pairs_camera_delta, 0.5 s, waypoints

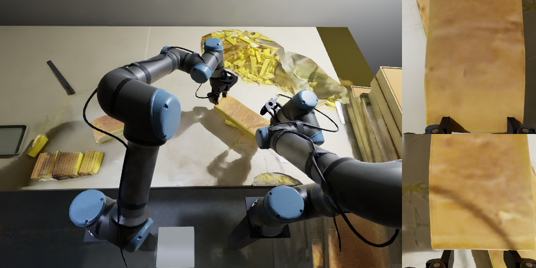R 296 -6 1067, -21 35 92, 67 -63 39, 58. L 99 -160 1155, 17 65 74, -67 63 -40, 58. Camera 988, 2 -51 -86

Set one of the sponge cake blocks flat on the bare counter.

R: position x=-31 y=+1 z=-1 rotation rx=-0.2 ry=+1.5 rz=+2.5 grip=+1 | L: position x=-24 y=-7 z=+7 rotation rx=-0.4 ry=+1.5 rz=+2.2 grip=+1
